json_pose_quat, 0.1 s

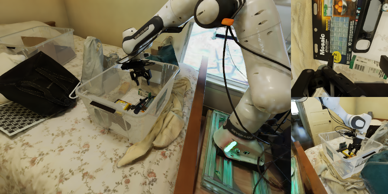R 562 -160 150, -37 2 -93, 93 5 -36, 77. Camera 233 568 670, 31 -73 -62, -90 -44 7
{"arm": {"position": [0.562, -0.160, 0.150], "rotation": [0.143, -0.680, -0.709, 0.120], "gripper": 0.077}}

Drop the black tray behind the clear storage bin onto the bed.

{"arm": {"position": [0.574, -0.163, 0.123], "rotation": [0.146, -0.715, -0.672, 0.122], "gripper": 0.078}}
